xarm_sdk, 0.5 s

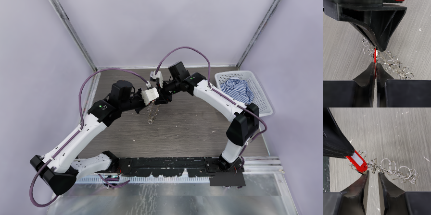R 285 56 226, -4 85 -53, 97 -9 -23, 15. L 259 90 261, 50 -68 -54, -87 -38 -32, 3. Camera -112 15 856, 49 2 -87, 0 -100 -3
right.set_servo_cartesian([285.3, 56.1, 225.6, -156.9, -54.9, 65.3])
right.set_gripper_position(144)
left.set_servo_cartesian([258.6, 90.3, 261.2, -149.0, -51.3, -91.7])
left.set_gripper_position(32)

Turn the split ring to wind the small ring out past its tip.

right.set_servo_cartesian([284.6, 56.6, 224.8, -156.8, -54.9, 65.4])
right.set_gripper_position(151)
left.set_servo_cartesian([257.0, 88.7, 261.4, -149.5, -51.7, -91.8])
left.set_gripper_position(0)
